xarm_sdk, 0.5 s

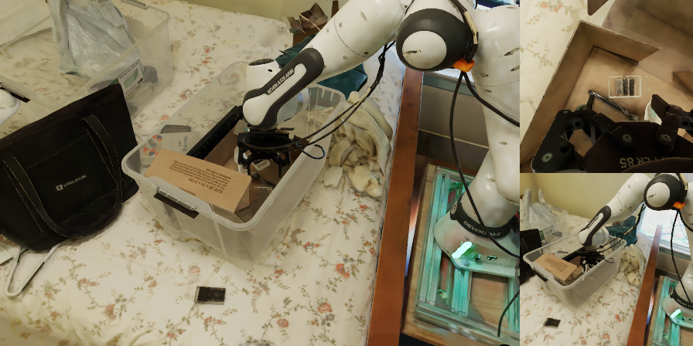R 566 -10 79, -14 27 -95, 95 30 -5, 88. Camera 282 707 994, 25 -60 -76, -93 -38 -1
arm.set_servo_cartesian([565.9, -10.0, 79.0, -176.9, -17.3, 106.7])
arm.set_gripper_position(850)

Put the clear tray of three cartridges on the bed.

arm.set_servo_cartesian([576.1, -4.7, 70.1, -178.2, -18.2, 106.9])
arm.set_gripper_position(847)
